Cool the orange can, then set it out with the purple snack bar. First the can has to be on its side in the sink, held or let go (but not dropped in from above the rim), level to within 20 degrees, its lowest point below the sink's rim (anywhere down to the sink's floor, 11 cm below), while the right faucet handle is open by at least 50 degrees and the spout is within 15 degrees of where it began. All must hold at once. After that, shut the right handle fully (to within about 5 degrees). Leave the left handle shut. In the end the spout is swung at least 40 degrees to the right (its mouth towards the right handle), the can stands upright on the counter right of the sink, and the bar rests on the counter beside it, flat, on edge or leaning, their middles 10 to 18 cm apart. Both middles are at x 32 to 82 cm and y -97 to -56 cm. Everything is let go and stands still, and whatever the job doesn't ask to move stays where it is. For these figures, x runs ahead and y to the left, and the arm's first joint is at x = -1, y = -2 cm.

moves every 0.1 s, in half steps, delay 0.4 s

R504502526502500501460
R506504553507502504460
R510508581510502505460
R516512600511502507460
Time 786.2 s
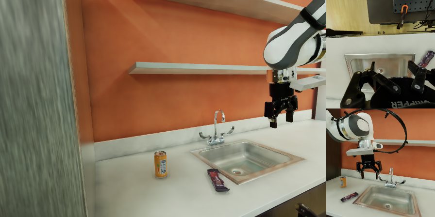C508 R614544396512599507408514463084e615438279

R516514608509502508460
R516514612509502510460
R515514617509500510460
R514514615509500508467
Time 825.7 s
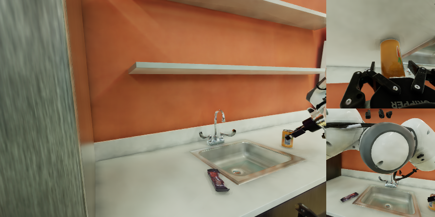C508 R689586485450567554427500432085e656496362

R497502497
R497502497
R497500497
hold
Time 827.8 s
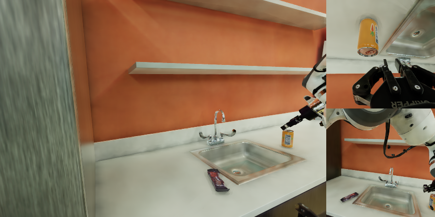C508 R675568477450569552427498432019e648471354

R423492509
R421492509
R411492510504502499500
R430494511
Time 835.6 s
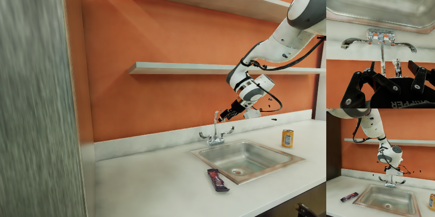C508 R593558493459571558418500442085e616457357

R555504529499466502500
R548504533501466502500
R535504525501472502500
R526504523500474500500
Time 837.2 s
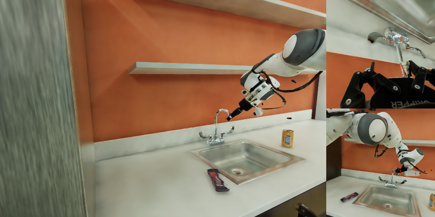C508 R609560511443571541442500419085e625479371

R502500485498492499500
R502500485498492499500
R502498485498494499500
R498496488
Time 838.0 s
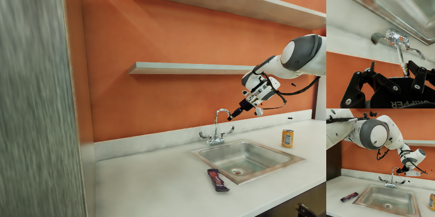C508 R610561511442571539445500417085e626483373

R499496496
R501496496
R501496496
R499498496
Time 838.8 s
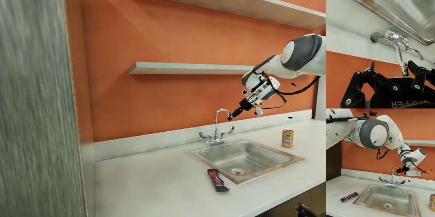C508 R610560511441571538446500416085e626482373

hold
hold
hold
hold
hold
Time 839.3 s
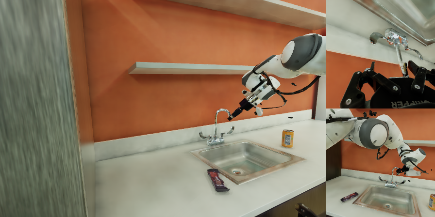C508 R610560511441572538446500416085e626482373

hold
hold
R523496485500502500500
R544490468498506499500
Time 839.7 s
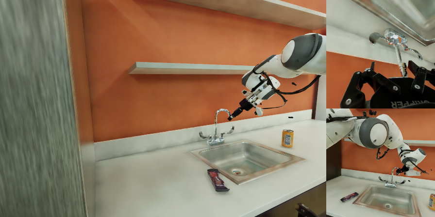C508 R610560510441572537446500416085e626481373

R563486447496508499500
R572482434495510497500
R573480425495510497500
R549486441497508497500
R521494431492512494500
R499502421489516493500
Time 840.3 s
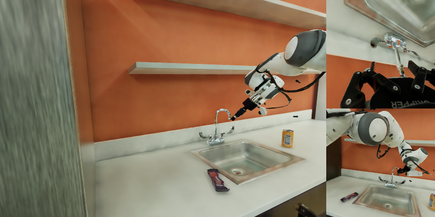C508 R616560507443573537444498417085e627478370

R485508409486520490500
R468512403482524489500
R456512403482526489500
R445514404482528489500
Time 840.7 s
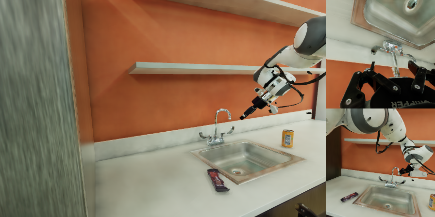C508 R625558497446575538440496420085e629470364

R454510426487522491500
R455510428486522490500
R455512428486524490500
R451514423484526490500
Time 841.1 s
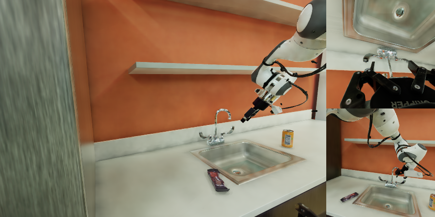C508 R621560485452580536432493427085e624459357

R458512438489520491500
R455510436488518489500
R455510434486520488500
R451514427486522488500
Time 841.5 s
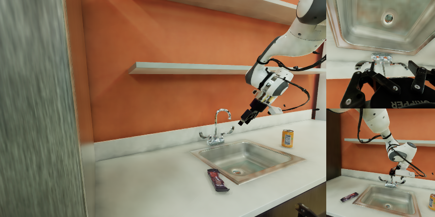C508 R614563474459584535425490435085e618452351

R458508444488516489500
R455508441488516489500
R454508439488518489500
R448512432488520487500
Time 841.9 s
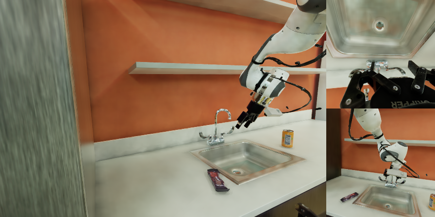C508 R608565465465588532418488443085e613447345

R456508446490516488500
R454506445490516488500
R451506442490516488500
R447508435490518488500
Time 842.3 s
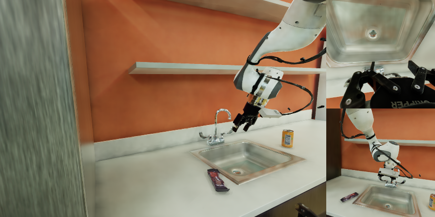C508 R601567455471591528413488451085e609444340

R456506451493514492500
R451506450493514492500
R450506446493516490500
R444508440490518488500
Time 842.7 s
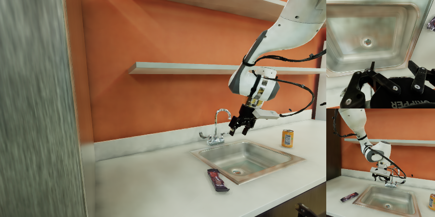C508 R594569445477594524409488460085e605441335

R452504454493514492500
R448504453493514492500
R447504451493516492500
R440508441493518490500
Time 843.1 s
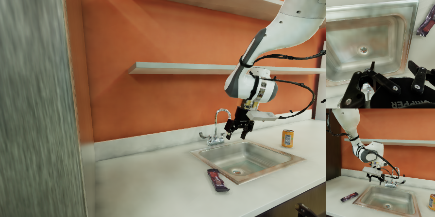C508 R587572436482596519406489467085e603440330

R449506455493512492500
R445504450493512492500
R442504449491514492500
R435506438489516491500
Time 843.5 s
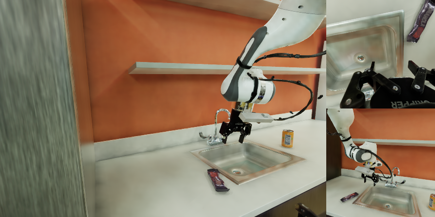C508 R580573427487598515403491476085e601438327

R445504450491512492500
R444504448491512492500
R447504449491512492500
R447504449491512490500
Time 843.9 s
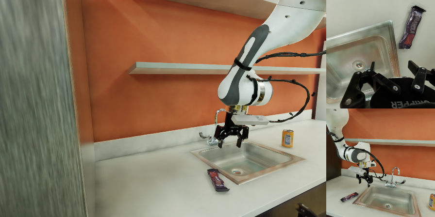C508 R573575418491599511402493484085e599437323

R450502453491512492500
R460500466494508494500
R467500475496506493500
R473498479496506493500
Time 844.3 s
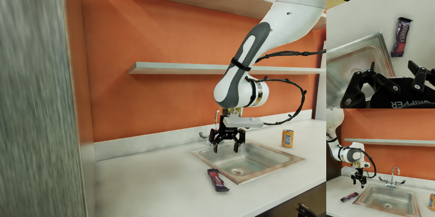C508 R566577410494600507401495491085e598437321

R473498481496504493500
R472498483496504495500
R475498487
R476498489498502494500
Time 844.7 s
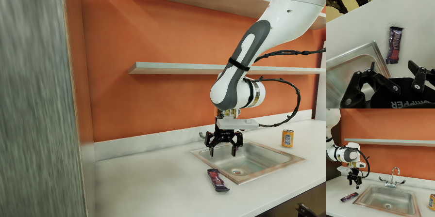C508 R561578404497600503400497496085e597437320

R476498489
R476496489498502494500
R479496492
R484494496
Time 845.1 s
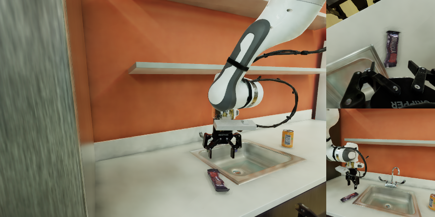C508 R558579401498600501400498499085e596437319

R487494500
R490494503
R490494503
R489494504
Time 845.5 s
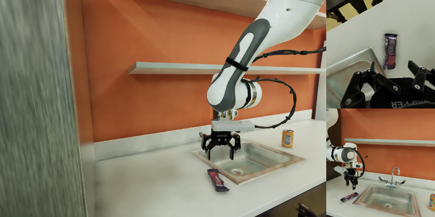C508 R557579399498600500400498500085e596437319

R489494504
R491494505
R494496506
R498498507
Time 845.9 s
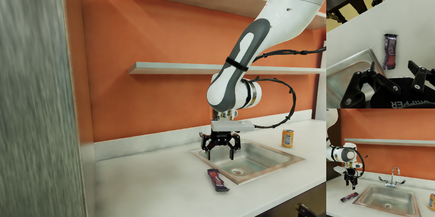C508 R557579399499600500400499500085e596437319

R500500506
R501502504
R501504502
R501504502
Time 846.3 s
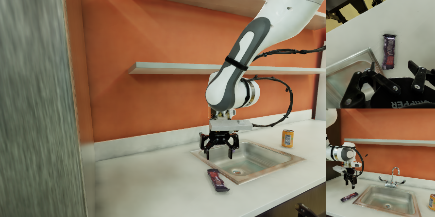C508 R555578399500600501400500500085e596437319

R501506502
R501506502
R501506502
R498504501
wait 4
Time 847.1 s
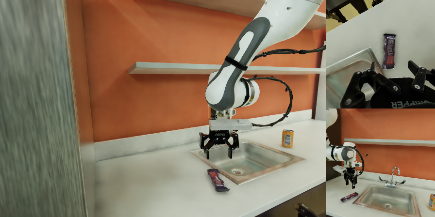C508 R556578399500600500400500500085e596437319

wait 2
R500516500
R498532501
R496558499501502502500
R494574500501504502500
R496566499
R498562501
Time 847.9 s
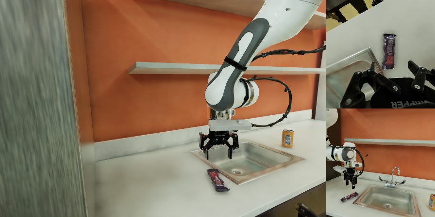C508 R555579399501600500400501500085e595437320

R499552502502506501500
R500546506502506501500
R500540506502506501500
R498530507
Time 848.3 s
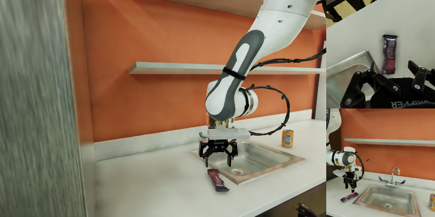C508 R554587398501600499400501500085e594439327

R498524507
R498522507
R497520505
R497522505
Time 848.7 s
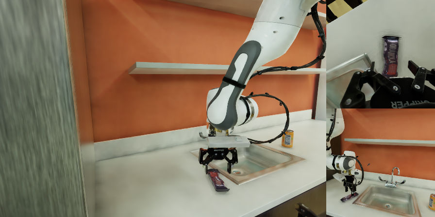C508 R554594398500600499400500502084e593441333

R495522504
R495518506
R497512505
R497506505
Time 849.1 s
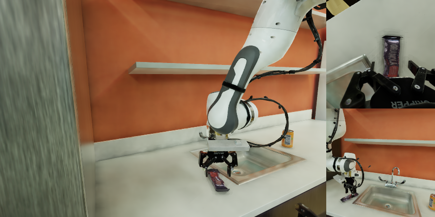C508 R554597398500600499400500502084e592443336

R499502504
R499500504
R499500504
hold
